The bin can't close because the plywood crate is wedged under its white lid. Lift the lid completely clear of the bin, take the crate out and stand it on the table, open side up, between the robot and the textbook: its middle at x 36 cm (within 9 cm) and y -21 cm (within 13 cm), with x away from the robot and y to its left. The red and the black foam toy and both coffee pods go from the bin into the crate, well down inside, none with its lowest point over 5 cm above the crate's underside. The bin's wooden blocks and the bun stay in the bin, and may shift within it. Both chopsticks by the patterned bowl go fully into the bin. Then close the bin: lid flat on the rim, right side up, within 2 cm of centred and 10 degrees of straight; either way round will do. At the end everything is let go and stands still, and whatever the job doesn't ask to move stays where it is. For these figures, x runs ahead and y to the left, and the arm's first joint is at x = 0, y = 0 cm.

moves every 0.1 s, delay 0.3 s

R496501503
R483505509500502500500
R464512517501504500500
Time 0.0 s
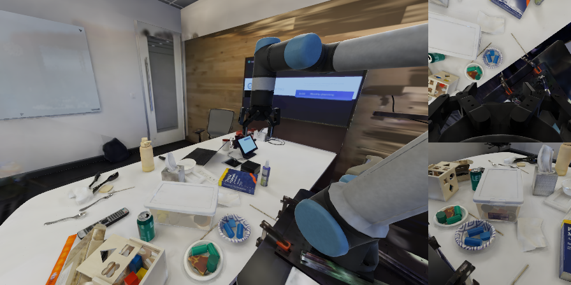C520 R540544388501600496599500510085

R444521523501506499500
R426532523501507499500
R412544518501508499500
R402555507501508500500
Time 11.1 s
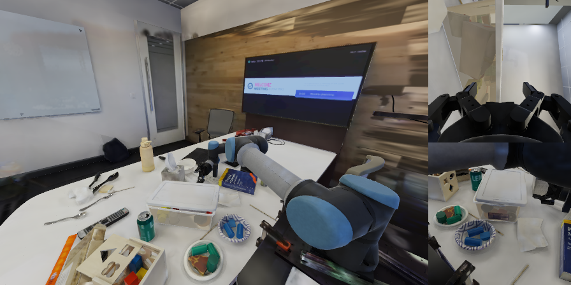C520 R475631449459499409500400500085

R487499471
R491497481
R496496495
R499496501
R499496501
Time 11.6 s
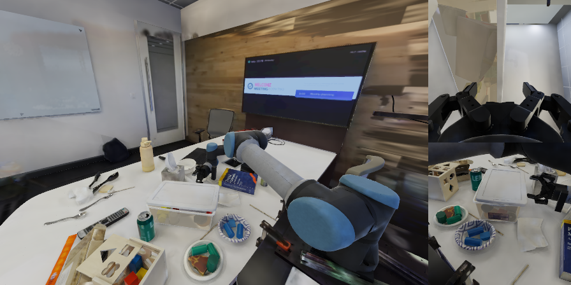C520 R472632441459499409500400501085

R499496501
R499496501
R499497500
R499498500
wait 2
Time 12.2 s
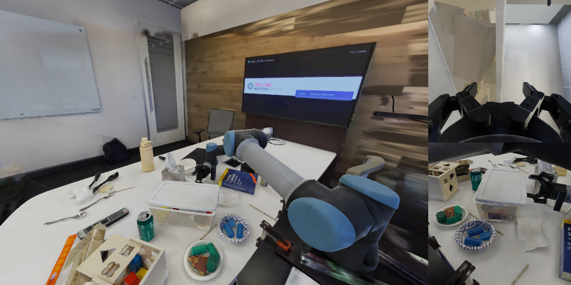C520 R472632442459499409500400501085

hold
hold
R500500500500500500460
R500500500500500500460
R500500500500500500460
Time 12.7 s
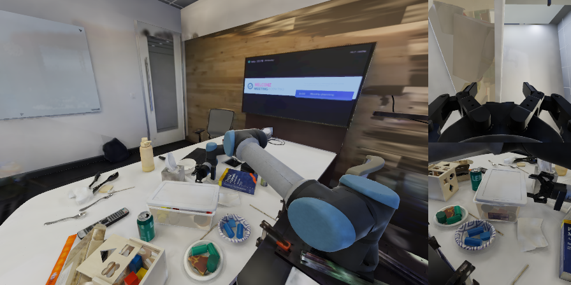C520 R472631442460499409500400501085

R500500500500500500460
R500500500500500500460
R500500500500500500460
R500500500500500500463
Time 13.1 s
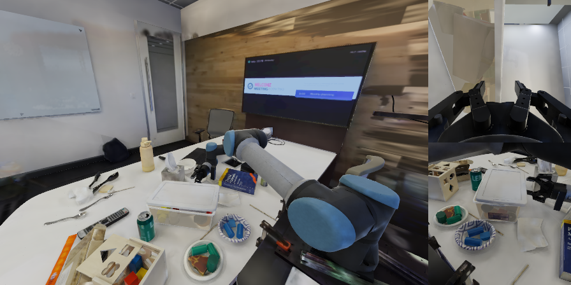C520 R472631442460499409500400500050

R500500500500500500478
R500500500500500500488
R500500500500500500488
R500500500500500500489
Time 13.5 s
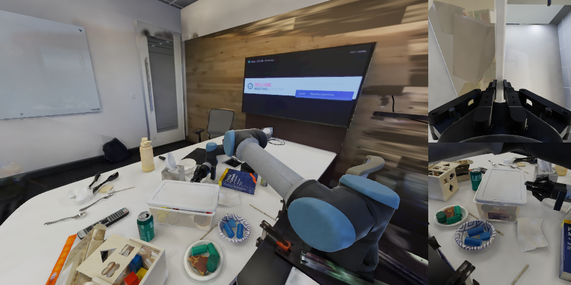C520 R472631442460499409500400500011

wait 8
R499470503
R498405506
R500347502
R501387499
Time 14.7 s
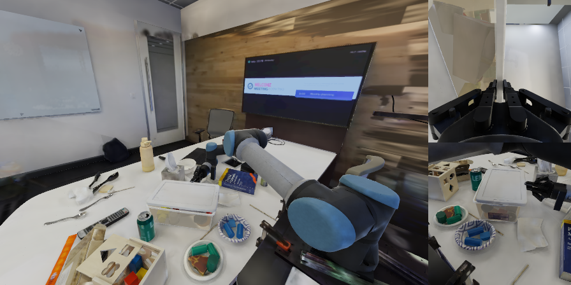C520 R472631442460499409500400501011

R503424495
R502472498
R502479498
hold
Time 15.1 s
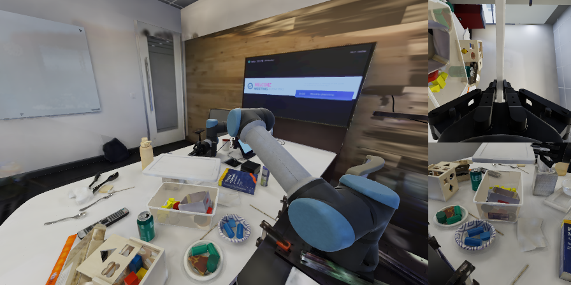C520 R471590442460500409500400500011

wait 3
R502501504500502499490
R505502515500508499490
R512503531500516500490
R520503548500525500490
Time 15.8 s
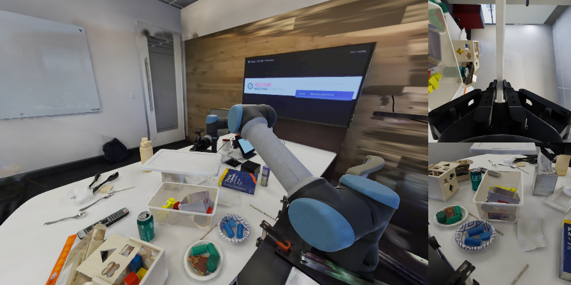C520 R472584442459500409500400500011

R531504563500532500490
R542504575500538500490
R556505584500543500490
R571504589501547500490
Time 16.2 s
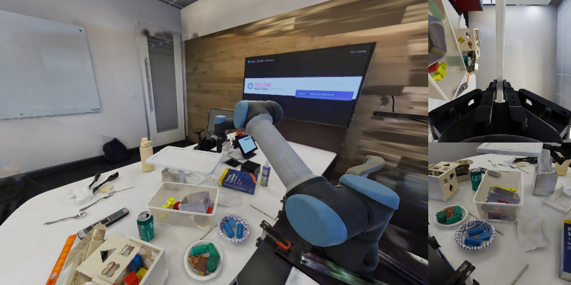C520 R477585454440500420500400501011

R588504590501551500490
R604504585501552500490
R617504576500552500490
R626504564500551500490
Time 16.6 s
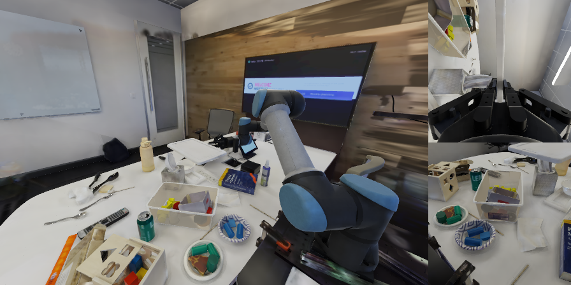C520 R499588483407500463500400501011

R630504549500550500490
R630503534500547500490
R623501519501542500490
R610501508501537500490
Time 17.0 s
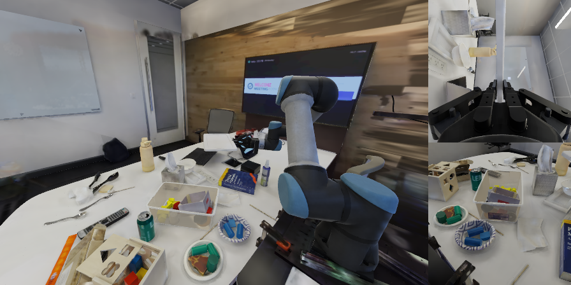C520 R541590509404500528500400501011

R591500499500531500490
R569500495500523500490
R543499495500514500490
R520499498501506499490
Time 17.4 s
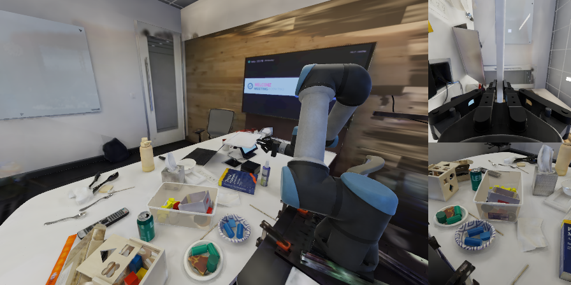C520 R584591515431500572500400500011

R506499500
R502499501
R502499501
R502499501
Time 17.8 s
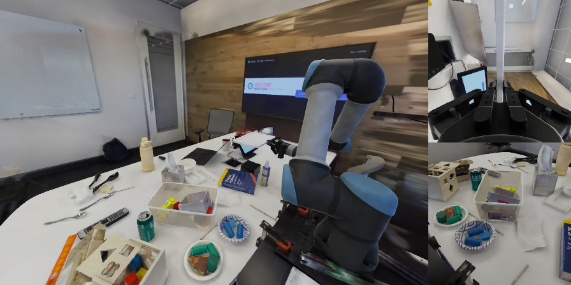C520 R598592514444500583500400500011

R502499501
R502499501
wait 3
R501513502499500500490
R503547505497500499490
R504591506495500497490
R501620502494500496490
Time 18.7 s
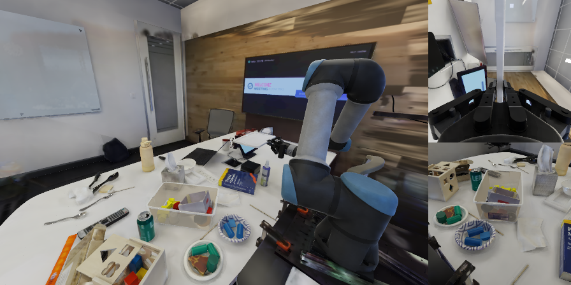C520 R599592514444500583500400500010

R497619495494500496490
R495587492495500497490
R496543494497500499490
R497513497
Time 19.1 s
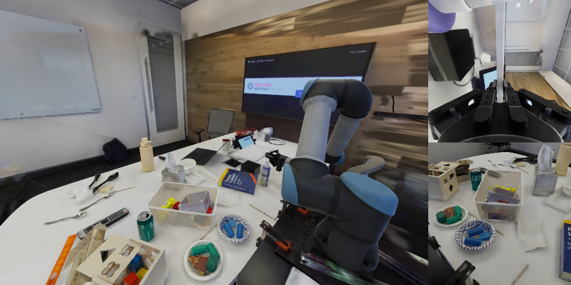C520 R600623515444507583496400505010

R498503499
R497504499
R497504498
R498503498
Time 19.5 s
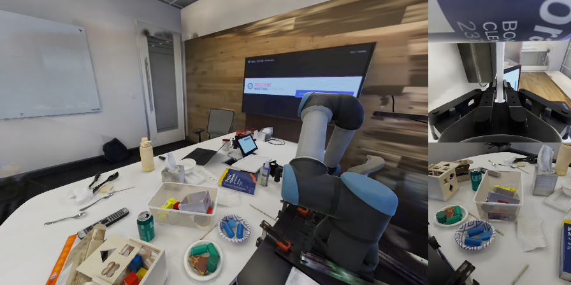C520 R599638514445510583494401508010

R499501499
hold
hold
R499503500500500500534
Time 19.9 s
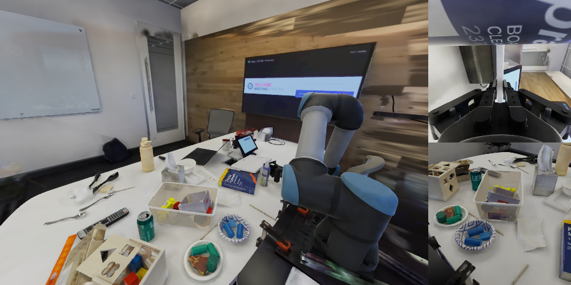C520 R599639514445510583495401509010

R499506500500500500534
R500508500500500500534
R500508500500500500524
R502505497500500500513
R505503494
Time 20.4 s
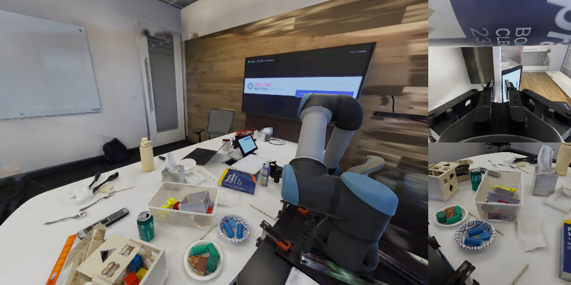C520 R599640514445510583495401509025

R505501494
R505501495
R505500494
R506500493
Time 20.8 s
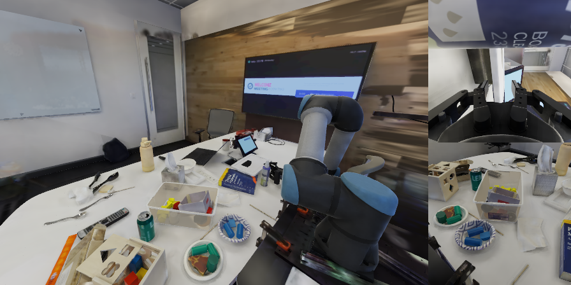C520 R599642512445511583495401509044

R506499493
R505498495
R505497495
R505496496
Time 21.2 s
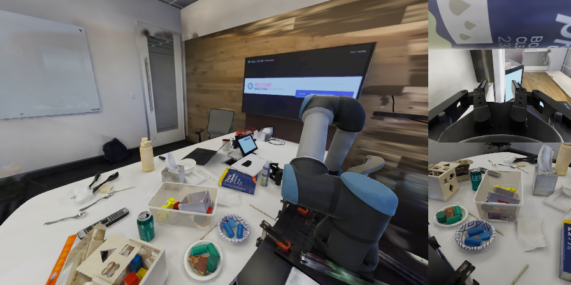C520 R601643510445511583495401509044

R505496497502500500500
R505496498
R505496497
R504497497
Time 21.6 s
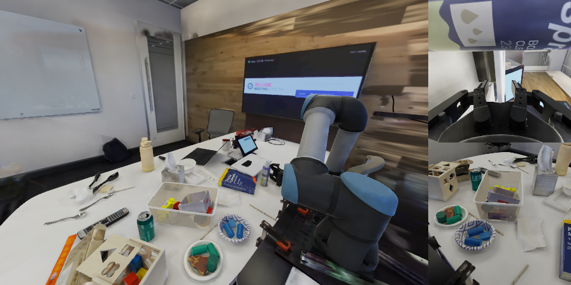C520 R602643508445511583495401509044

R505491496505500503500
R505486496509500506500
R505487497507500505500
R503494499503500502500
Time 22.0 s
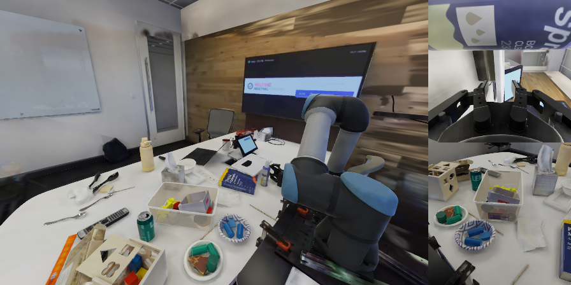C520 R603642507444509583495400507044

R502498500
R502498500
R502499500
R502498500
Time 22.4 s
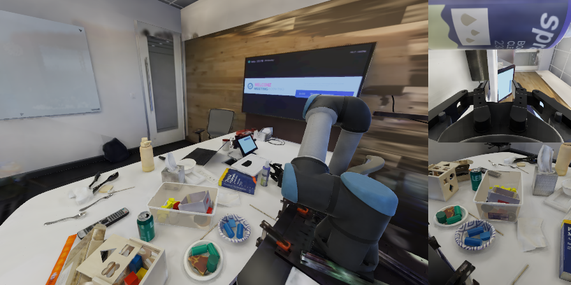C520 R603639506444500583500400500044

R502498500
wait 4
R498497501500499500500
R493490501500494500500
R487478501500487500500
R481466500500480500500
R478455496500476500500
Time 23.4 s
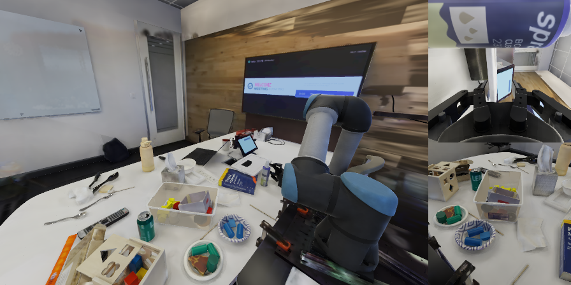C520 R603638506443500582500400500044

R476446490500473500500
R478438484500471500500
R480433478501469500500
R484432473501470500500
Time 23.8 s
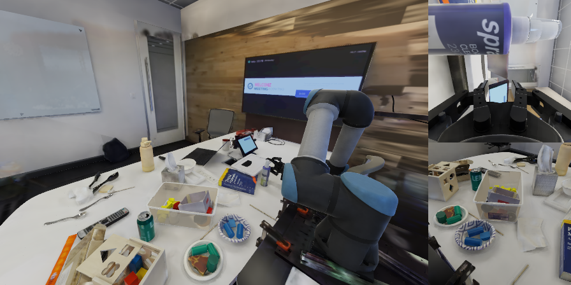C520 R596623505422500563500400501044

R488435470501473500500
R492443471500477499500
R495455476500482499500
R496471485500488500500
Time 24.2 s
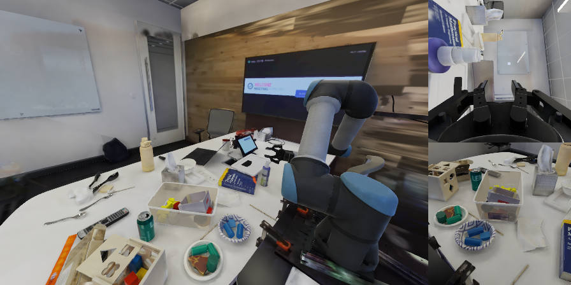C520 R591602497406499533501400500044

R497487494500495500500
R498496499
hold
hold
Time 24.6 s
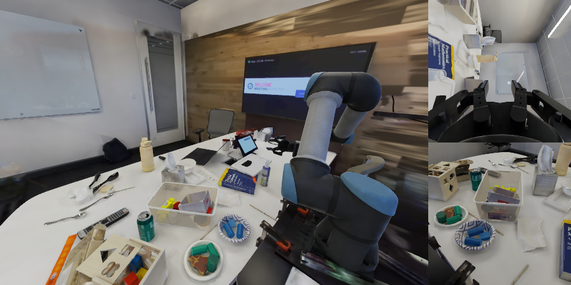C520 R590587489401500514500400500044

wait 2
R494500499500498500500
R480501494500493499500
R459504486500485497500
R439508476500477495500
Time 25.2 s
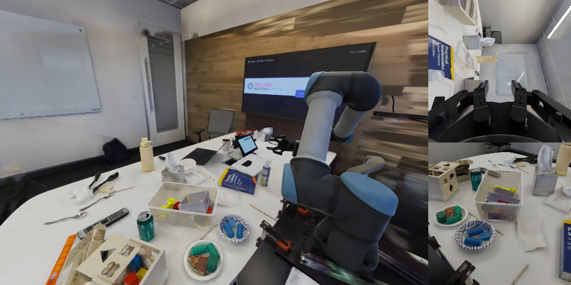C520 R589586489401500513500400500044

R424511466501471492500
R415514455501466489500
R409519446502462486500
R409523438503458483500
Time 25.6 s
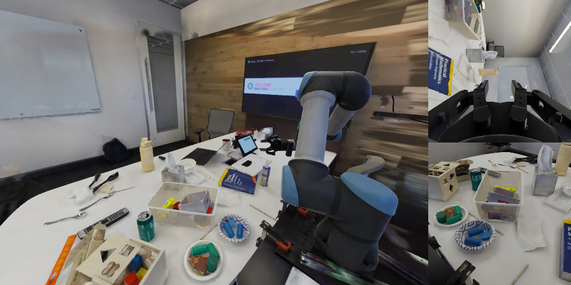C520 R573588483400505492495400500044

R411527433506457480500
R417530431509456477500
R423532432513458475500
R428532436517459474500
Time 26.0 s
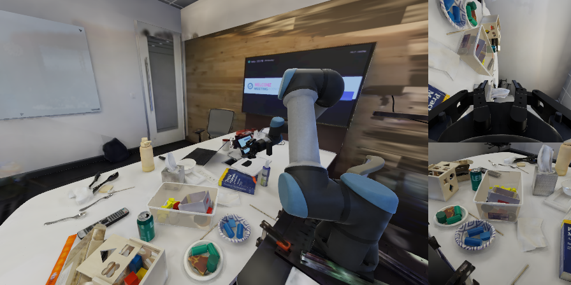C520 R540595463418523447479403491044

R432529441521463475500
R435525446524466477500
R437521451526470480500
R439516456527473483500
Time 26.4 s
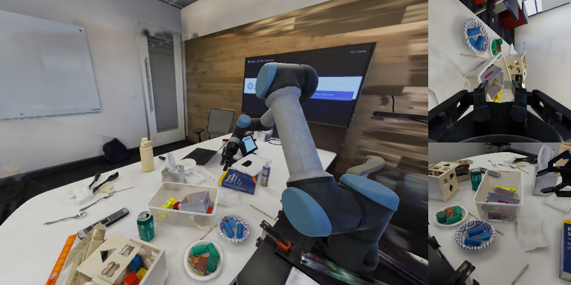C520 R512607439468553422463417459044

R441510460528477487500
R445505464527481491500
R450501467524485495500
R459499472519489497500
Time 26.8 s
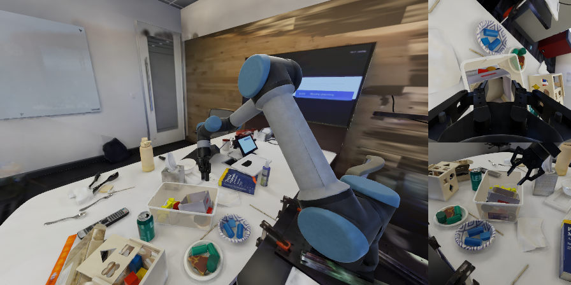C520 R489615421512579440468446422044

R468497478515492499500
R480497487509496500500
R491498494504498500500
R498499498
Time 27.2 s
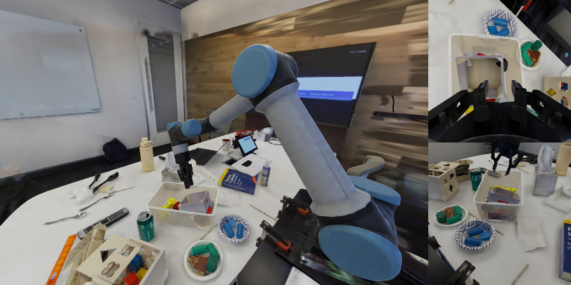C520 R472615410527591469481474406044

hold
hold
hold
hold
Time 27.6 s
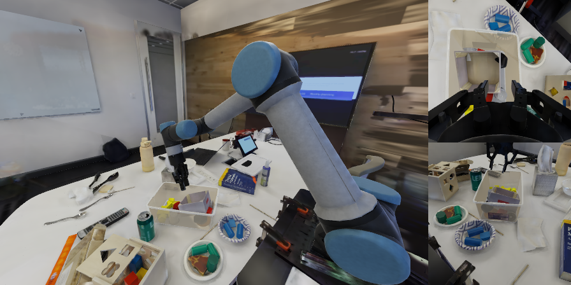C520 R468615408528592475483479404044

R503517497
R515555489500500499500
R527587479500499498500
R529580477
R517543486
R507514495
R502504498
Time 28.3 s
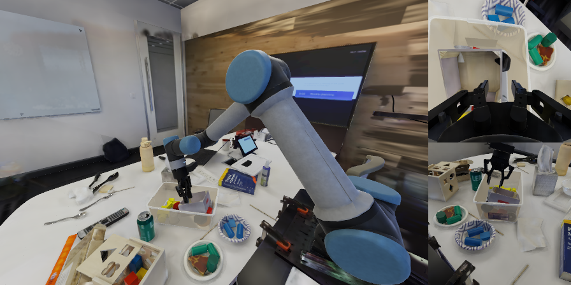C520 R475638402530592476484480403044

R503504498
R503504498
R502503499
R501502500
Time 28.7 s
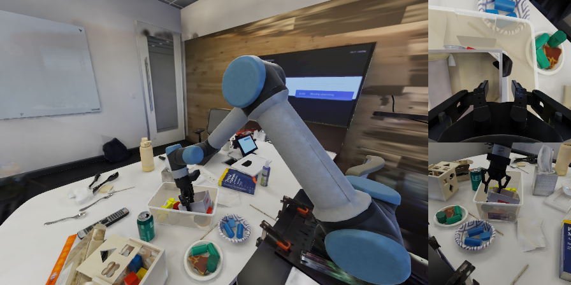C520 R476640401530592476484480403044

hold
hold
hold
R500500500500500499460
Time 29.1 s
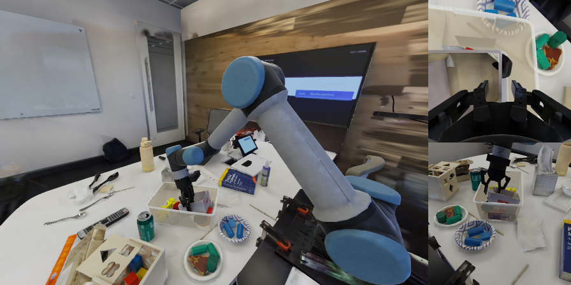C520 R476641401530592475484479404044

R500500500500500499460
R500500500500500500460
R500500500500500500470
R500500500500500500485
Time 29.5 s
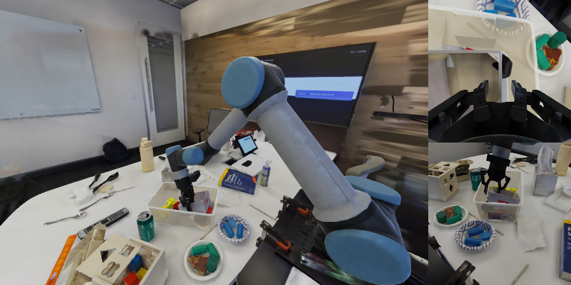C520 R477641401531592475484479404037

R500499501500500500494
R499500500500500500494
R500500500500500500494
hold
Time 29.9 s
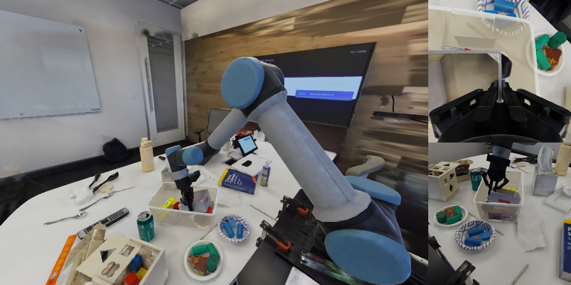C520 R477641401531592475484479404006

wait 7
R499490501501500502494
R498467502504500506494
R498441501507501511494
R500425500509501513494
R502429498509500513494
R503450498507500509494
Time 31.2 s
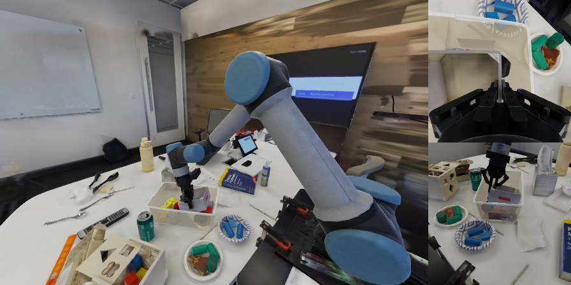C520 R476635401527594478485481403006

R502477498503500505494
R501494500
hold
hold
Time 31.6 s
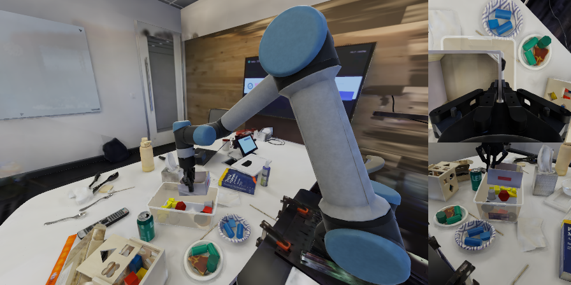C520 R477613400514598487486489402006

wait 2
R505500505
R519502518500501501494
R539505536500503502494
R562507551501505503494
